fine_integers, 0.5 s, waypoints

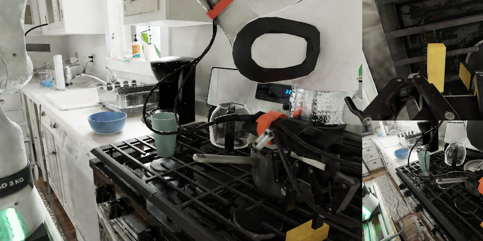R 394 -436 99, -1 0 -100, 16 99 0, 51. Camera -10 -605 379, 60 75 -28, 78 -63 0
39378,-43633,9910,-2588,-31186,7,5120

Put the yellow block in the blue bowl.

39872,-44163,5545,-2531,-31290,91,5095
